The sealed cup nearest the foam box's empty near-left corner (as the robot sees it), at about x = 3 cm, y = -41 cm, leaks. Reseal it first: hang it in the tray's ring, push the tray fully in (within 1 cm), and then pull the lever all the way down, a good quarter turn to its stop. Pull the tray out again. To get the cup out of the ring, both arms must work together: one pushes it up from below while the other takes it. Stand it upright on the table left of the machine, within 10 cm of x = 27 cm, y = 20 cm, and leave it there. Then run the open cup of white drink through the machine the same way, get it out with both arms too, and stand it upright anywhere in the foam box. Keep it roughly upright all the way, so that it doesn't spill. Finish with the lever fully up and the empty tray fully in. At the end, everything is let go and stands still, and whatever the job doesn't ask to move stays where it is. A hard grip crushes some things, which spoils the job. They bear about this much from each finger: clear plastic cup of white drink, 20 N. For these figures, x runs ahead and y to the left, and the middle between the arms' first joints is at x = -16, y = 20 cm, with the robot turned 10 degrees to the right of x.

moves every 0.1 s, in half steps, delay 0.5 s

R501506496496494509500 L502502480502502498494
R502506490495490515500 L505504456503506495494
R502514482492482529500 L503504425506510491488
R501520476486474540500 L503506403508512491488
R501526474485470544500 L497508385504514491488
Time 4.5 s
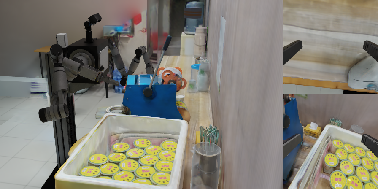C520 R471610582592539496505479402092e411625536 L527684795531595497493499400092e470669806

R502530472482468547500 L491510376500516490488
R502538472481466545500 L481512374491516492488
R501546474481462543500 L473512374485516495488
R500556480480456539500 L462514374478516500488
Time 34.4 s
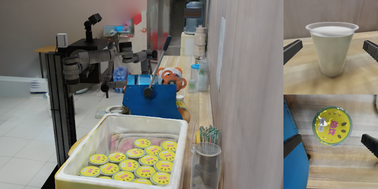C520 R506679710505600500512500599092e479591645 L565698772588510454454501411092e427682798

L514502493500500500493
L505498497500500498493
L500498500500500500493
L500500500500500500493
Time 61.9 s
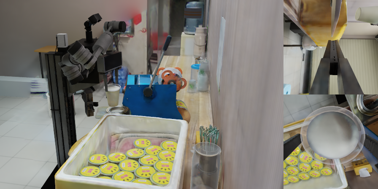C520 R461624604503600498554500584089e441572546 L427678658539499408500400501000e365655790

R520590420502538502500 L581500502500488498500
R508612449502524500500 L581500502500486500500e504486442
R500624471500514500500 L579500502500486500500e506486442
R496624479500508500500 L573500503500484500500
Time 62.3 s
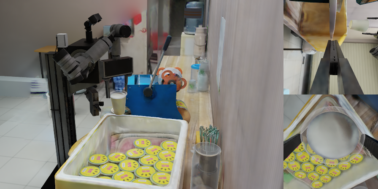C520 R471625578501600499586500551089e426579538 L438677658542500409501400501000e368658787

R496624481500506500500 L567500501500484500500
R494612489 L555500501500486500500
R497600495 L546500503500488500500
R498578498 L530500502500492500500
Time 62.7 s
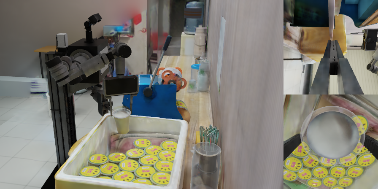C520 R475645563500600500596500529089e417587534 L455677658550499413500400501000e371658777

R498560498 L520500500500494500500
R500540500 L496500511500500500540
R498528500 L475500522500506500540
R500514500500502500514 L458504534502510500530
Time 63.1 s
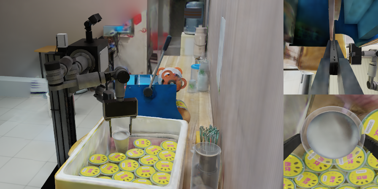C520 R474670560500600500597500525089e411592533 L468677658559499419500400501000e374659772

R500502500 L443502541502512500517
L452502533500510500500
L467502522500506500500
R498476508 L482502511e487488505
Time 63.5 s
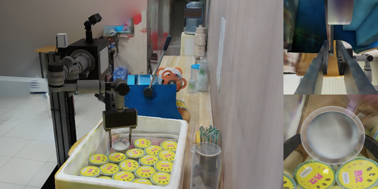C520 R473682560499600500597501525089e411593533 L471676660561499421500400501017e374660772

R497452514 L495502503e490488490
R498418512
R498392510
R501410506e505476503
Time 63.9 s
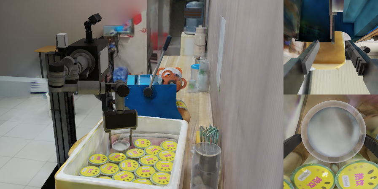C520 R474683560499600500597501525092e411593533 L461677667555499417500400500040e369657780

R501434504e507478504
R502464502
R500494500
hold
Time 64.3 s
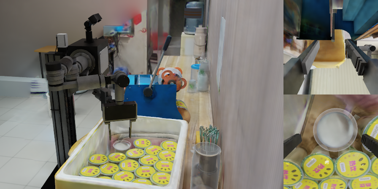C520 R473670562499600500597501525092e411592533 L460677668554500416500400500040e368656781

hold
hold
hold
hold
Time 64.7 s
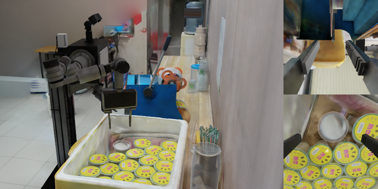C520 R473658563500600500597500525092e412589533 L460677668554500416500400500040e368656781

hold
hold
hold
hold
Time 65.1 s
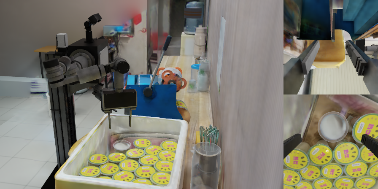C520 R473658563500600500597500525092e412589533 L460677668554500416500400500040e367656781

hold
hold
hold
hold
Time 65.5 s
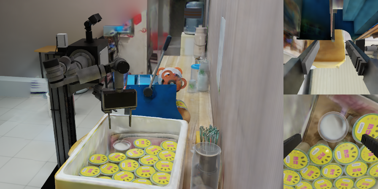C520 R473658563500600500597500525092e412589533 L460677668554500416500400500040e367656781

done
